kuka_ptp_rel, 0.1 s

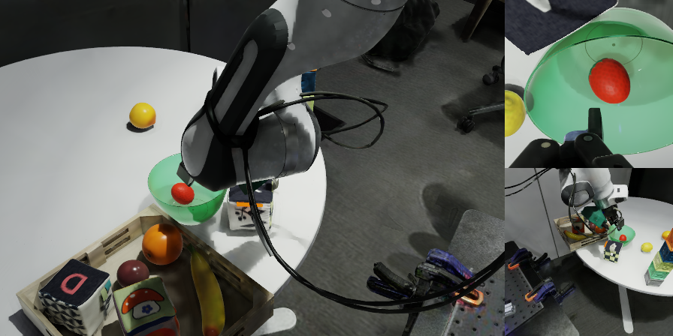R joints -4 30 3 -131 33 191 -26, 622 -78 131, 47 -9 -88, 16 99 -2, 55. Camera 149 545 830, 38 -64 -66, -86 -51 0

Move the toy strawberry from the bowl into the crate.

PTP_REL {A1 -0.27, A2 0.52, A3 0.00, A4 0.50, A5 -0.16, A6 -0.21, A7 -0.03}
GRIP(55.6)
